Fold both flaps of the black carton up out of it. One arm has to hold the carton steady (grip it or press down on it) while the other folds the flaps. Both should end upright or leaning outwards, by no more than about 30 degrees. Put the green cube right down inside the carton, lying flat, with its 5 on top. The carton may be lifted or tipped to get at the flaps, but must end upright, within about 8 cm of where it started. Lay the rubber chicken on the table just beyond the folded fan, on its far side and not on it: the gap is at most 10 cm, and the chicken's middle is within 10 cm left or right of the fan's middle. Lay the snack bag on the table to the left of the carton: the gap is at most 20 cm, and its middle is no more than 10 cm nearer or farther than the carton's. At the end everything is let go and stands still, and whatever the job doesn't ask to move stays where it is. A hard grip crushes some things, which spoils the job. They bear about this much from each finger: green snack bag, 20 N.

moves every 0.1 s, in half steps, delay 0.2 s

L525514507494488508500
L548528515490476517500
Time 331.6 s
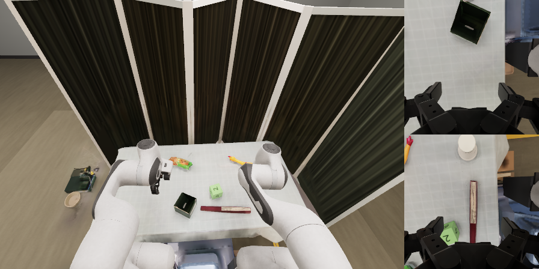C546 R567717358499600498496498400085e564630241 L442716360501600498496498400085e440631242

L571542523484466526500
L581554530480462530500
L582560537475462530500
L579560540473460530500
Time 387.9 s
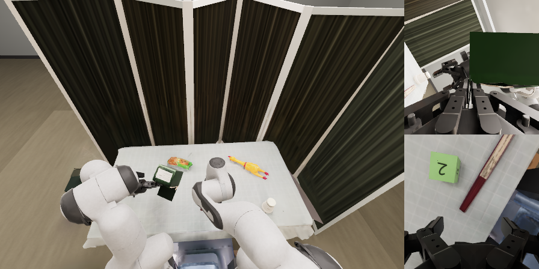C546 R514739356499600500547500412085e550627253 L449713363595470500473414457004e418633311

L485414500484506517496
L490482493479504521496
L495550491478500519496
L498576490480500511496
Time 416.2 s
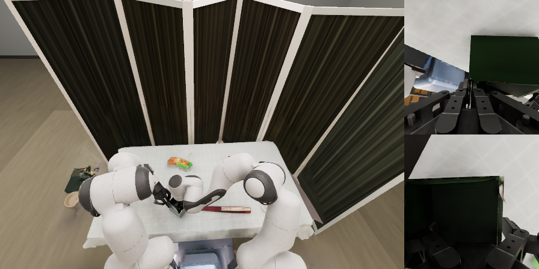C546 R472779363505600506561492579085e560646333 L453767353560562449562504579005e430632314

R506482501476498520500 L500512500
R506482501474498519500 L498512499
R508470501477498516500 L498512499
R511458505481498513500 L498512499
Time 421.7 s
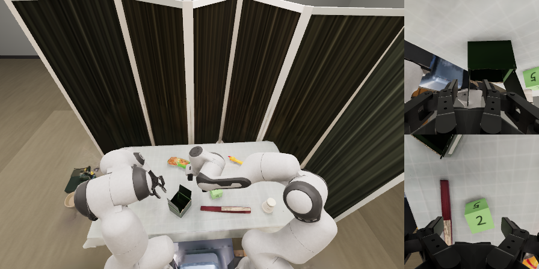C546 R508747378520598501500499600085e585636315 L439754366559566454561502579038e429631311

R533544515501472487500 L436454519521504527507
R531552514500470485500 L433452522523504528508
R532556517504466482500 L426454523525504531508
R521544516504474486500 L441464515521504527508
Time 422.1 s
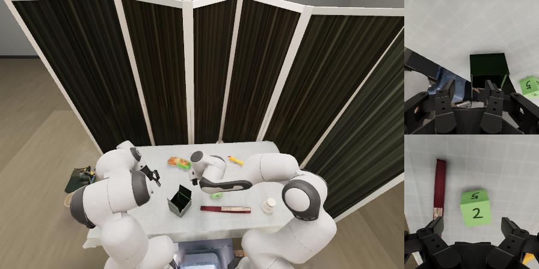C546 R516753380528596505483500598085e585637316 L429748372548579461562501578046e431628305

R508530512503484493500 L435460517523502528508
R496514514503492499500 L428458518525504531508
R491504516504494502500 L441466509519502526507
R491504516504496502500 L436460510522502530507
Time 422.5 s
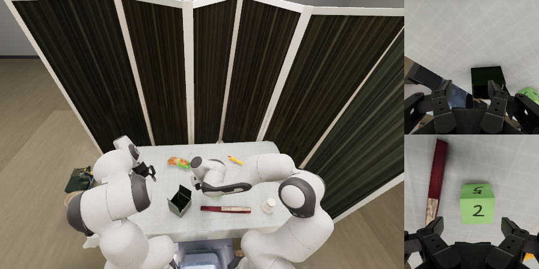C546 R520759380534594508473502596085e584637318 L420744378536588471563500577062e432626300

R490504513 L428456513525502533507
R490504508 L442464507521502527507
R490504507 L443462505522502525509
R493502506 L444464503522502525509
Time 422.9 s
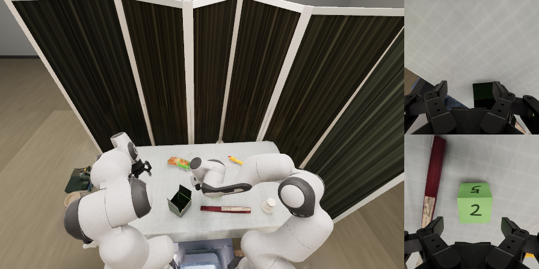C546 R520759381534593510471500596085e584638319 L411740383524595481564499577069e434625295

R497500503 L441464504521502527507
L455470497513502519500
L460472495511502518507
R503498499 L463474494510502518507
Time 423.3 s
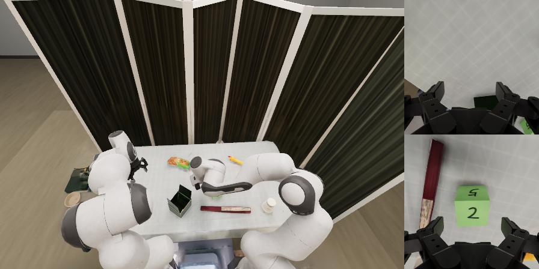C546 R519759382532594510471500596085e585639320 L405737386515598490565498576077e435624292

R503496499 L464476497510502518507
R503496499 L468478494510500516500
R503496499 L468478492509500515500
R503496499 L470478489509500513500
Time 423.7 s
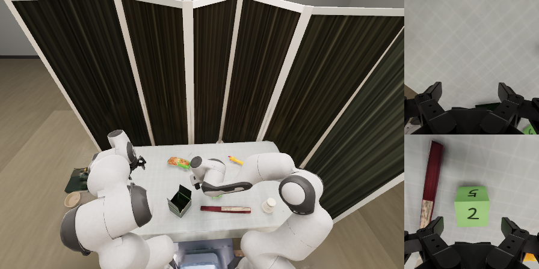C546 R518759382532594509472500596085e586639321 L401735389509600495566498575085e436624290

L470478489508500512500
L472476489508500512500
L475478487506500511500
L481482485504500511500
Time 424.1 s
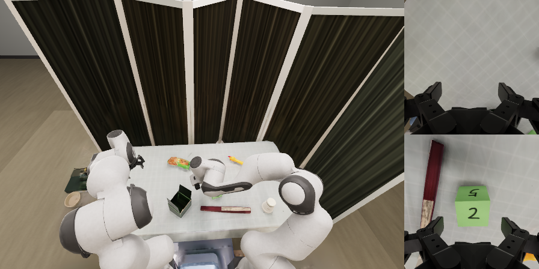C546 R519759382533594509472500596085e586639321 L399734390505600498566498575085e436624289

L486484483503500508500
L486486483501500507500
L488486483501500507500
L488486483501500507500
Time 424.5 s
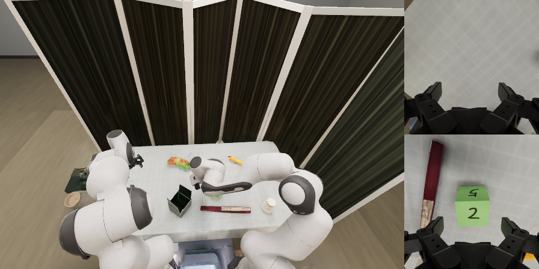C546 R518759381533594509472500596085e585639321 L398733390504600500566498575085e436623288

L490486484
L494490489
L497494492
hold
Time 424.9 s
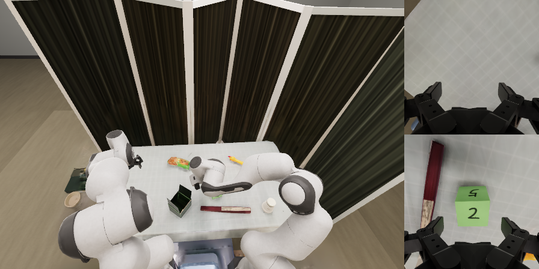C546 R518759381533594509472500596085e585639321 L396732389501600501566499575085e437623286

hold
L500504504
L500504504
L500504504
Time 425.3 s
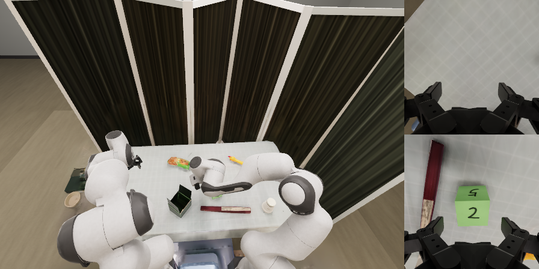C546 R518759382533594510472500596085e585639320 L396731388500600501566499575085e438623284

L500504504
L500504504
L500504504
L500504504
L500504504
L498504504
L498502504
L498500504
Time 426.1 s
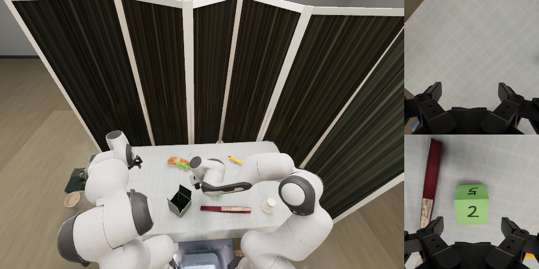C546 R519759382533594510472500596085e585639320 L396732388500600501566499575085e438623285

L498498504
L498498504
L498496504
L498496504
R504530500500496500500 L498498504
R512558503500492500500
R511556505500494500500
